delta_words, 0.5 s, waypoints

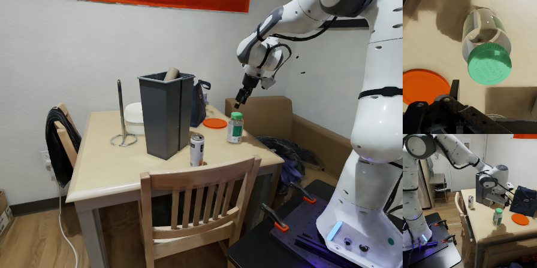R 208 321 1050, -24 96 14, -49 0 -87, 88. Camera 525, 2 42 91, 100 -5 0

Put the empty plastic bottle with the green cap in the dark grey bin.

R left 7 down 56 away 7 tipaway 0
